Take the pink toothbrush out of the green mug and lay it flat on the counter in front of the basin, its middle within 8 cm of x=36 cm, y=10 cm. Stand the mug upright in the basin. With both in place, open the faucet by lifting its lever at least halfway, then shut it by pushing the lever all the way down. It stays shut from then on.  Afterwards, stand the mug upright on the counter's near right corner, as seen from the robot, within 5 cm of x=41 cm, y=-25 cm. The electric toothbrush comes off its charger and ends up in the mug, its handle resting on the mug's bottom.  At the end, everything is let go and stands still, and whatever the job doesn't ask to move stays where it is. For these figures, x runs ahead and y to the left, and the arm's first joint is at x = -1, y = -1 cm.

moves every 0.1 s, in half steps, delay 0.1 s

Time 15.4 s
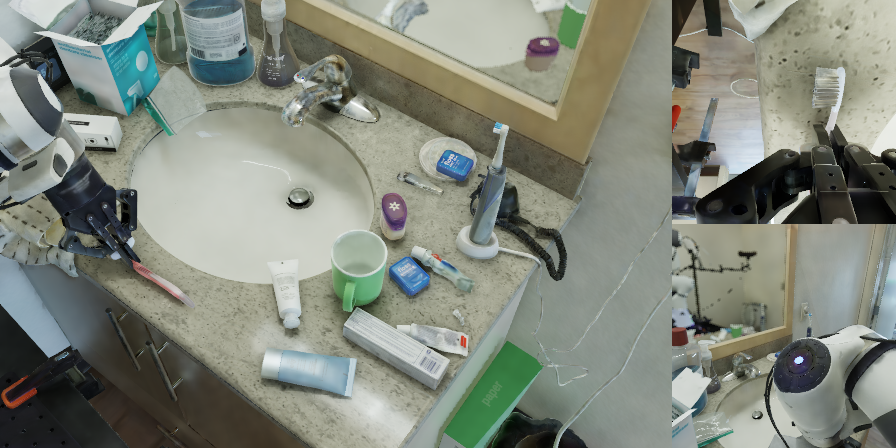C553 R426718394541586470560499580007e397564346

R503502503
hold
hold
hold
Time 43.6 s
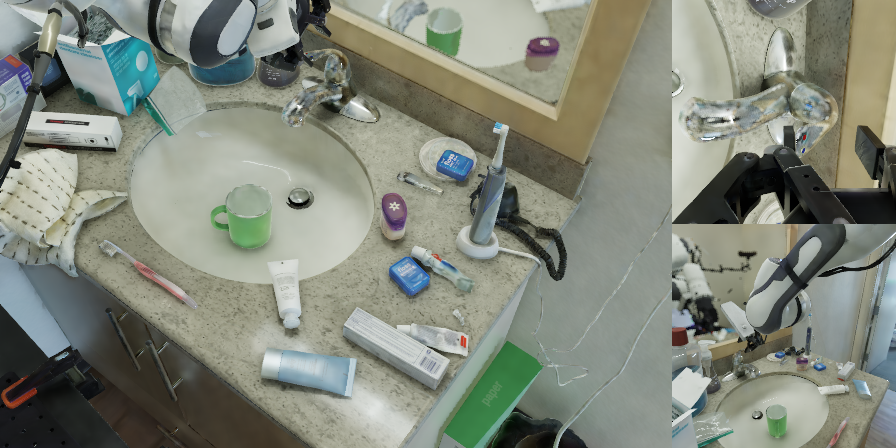C553 R491684472533584543551446567050e412579361

R497498497
R497498497
R497498497
R499498496
R499498496
R486516479
R476530468
R473532465
R470534461
R469528463
R471522464
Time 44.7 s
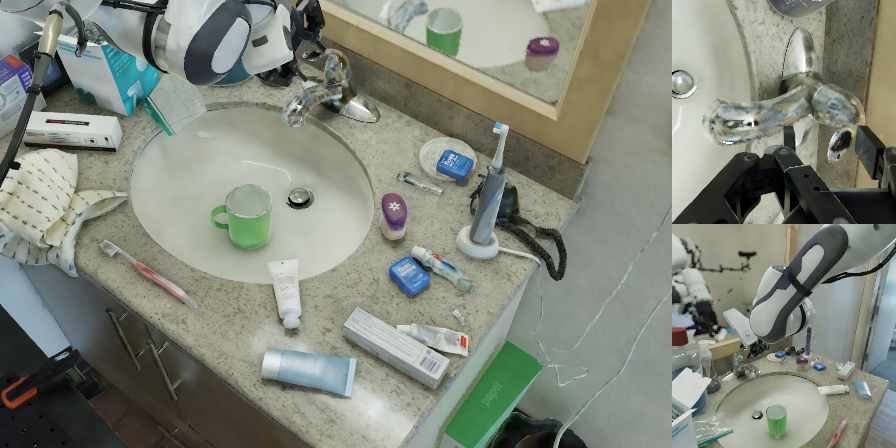C553 R489689468533584543551446567050e412579361

R471520466
R473520466
R477514472
R479514475
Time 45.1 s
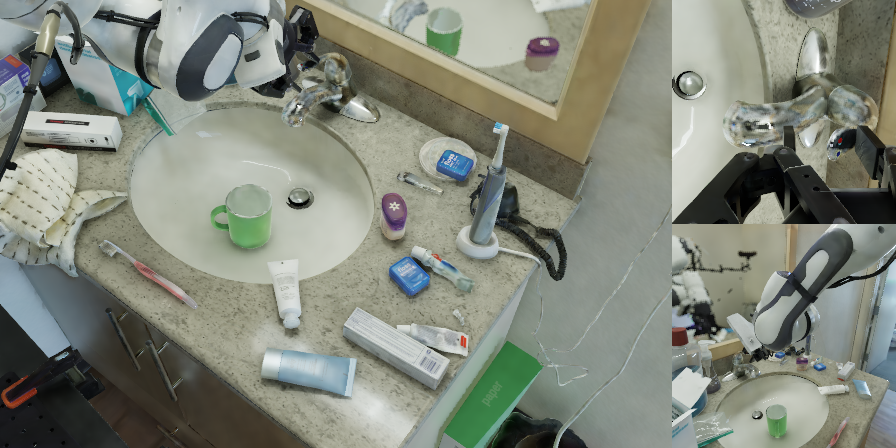C553 R487692465534584543551446567050e411579360

R480512475
R479514475
R479514475
R482512478
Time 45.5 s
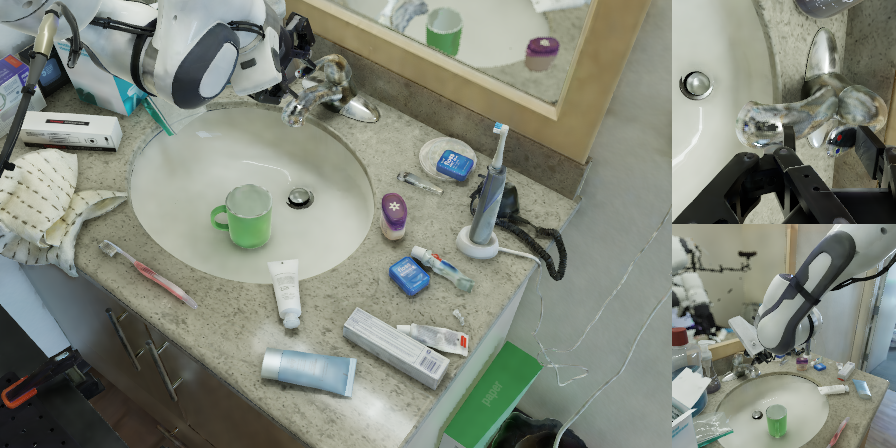C553 R485693464533584543551446566050e411578360

R485508481
R486504483
R488504486
R488504486
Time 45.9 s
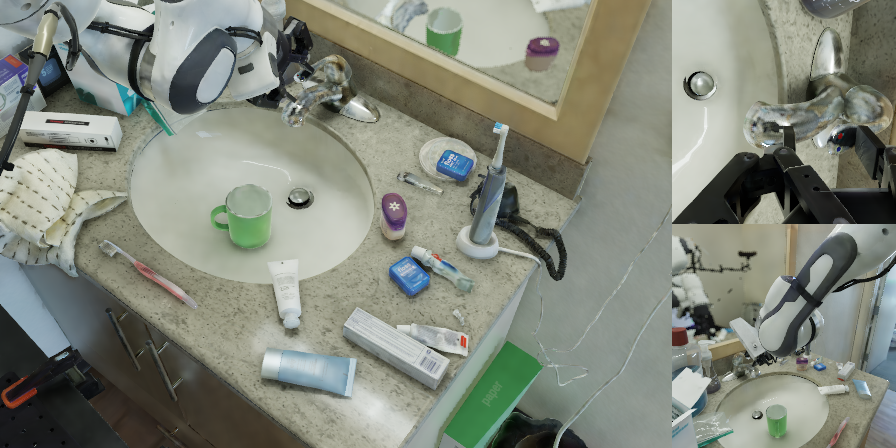C553 R485694463534584543551445566050e411578360

R489504488
R491504489
R494504492
R497504495
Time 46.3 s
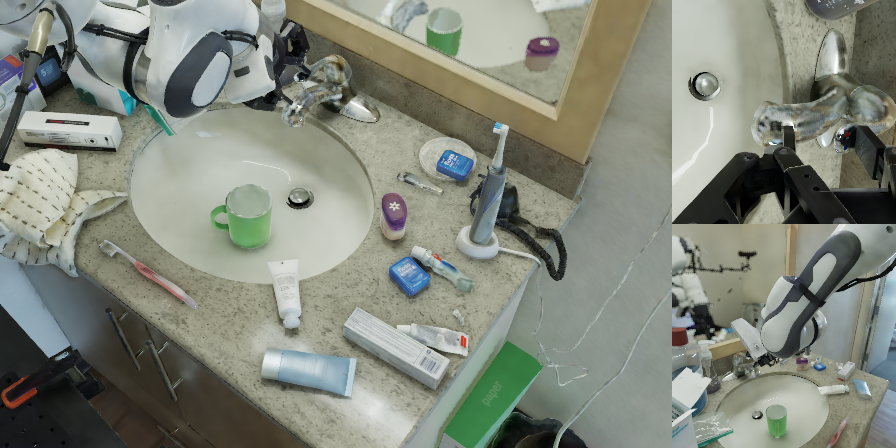C553 R483694461533584543551445566050e410577359

R501504498
hold
R502504501
R502504501
R502504501
R502504501
R502504501
R502504501
R504504501
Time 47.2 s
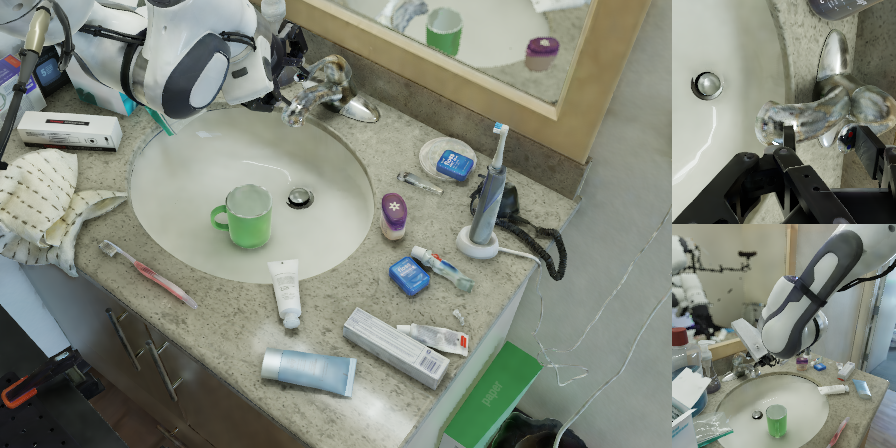C553 R483694461533584543551446567050e409576358

R487490479494500505500
R471478460491500508500
R454490438483500516500
R441502421477502520500
R443508426477502520500
R449518434477502520500
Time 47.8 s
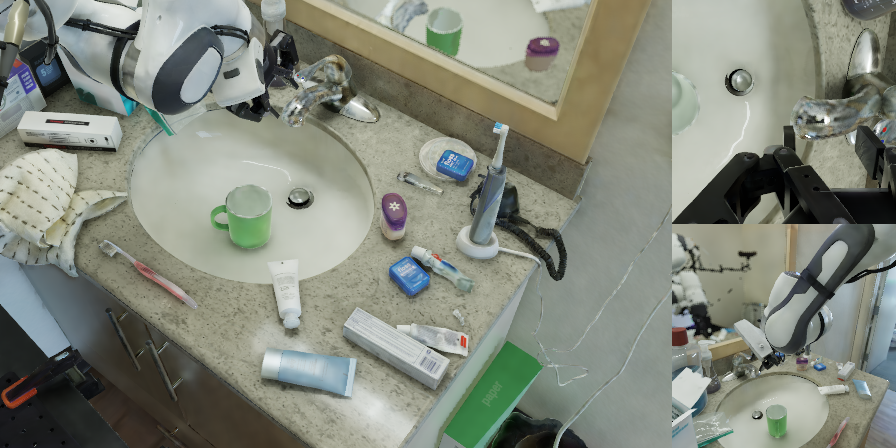C553 R476697452526591533555458572050e408573356

R455526442477502520500
R464526453480502519500
R465532456480502519500
R465536458480502519500
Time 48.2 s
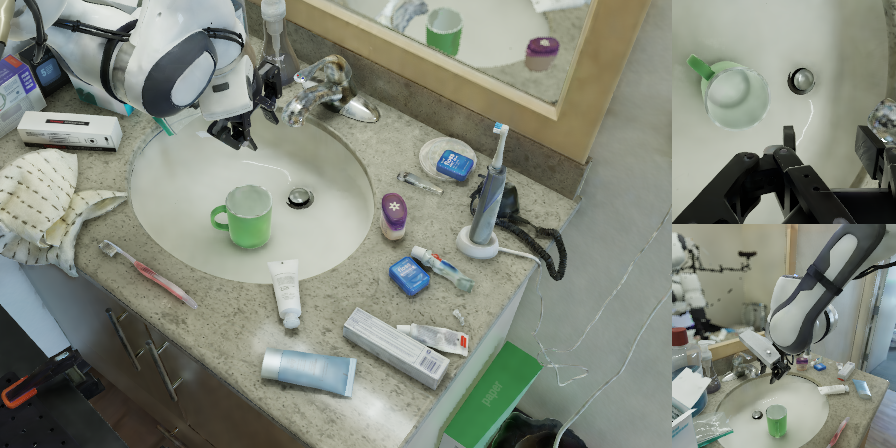C553 R469704442516597519559475577050e407572354

R468532467482502518500
R471536472482500518500
R476536476482500518500
R482534482485500516500
